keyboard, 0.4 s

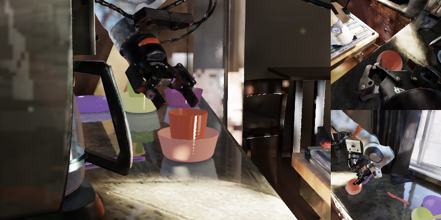R 27 172 931, 49 65 -57, -71 -8 -70, 89. Camera 271, 0 19 98, 100 0 0

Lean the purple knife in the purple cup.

> a23 f2 s9 i7 q13 j8 x41
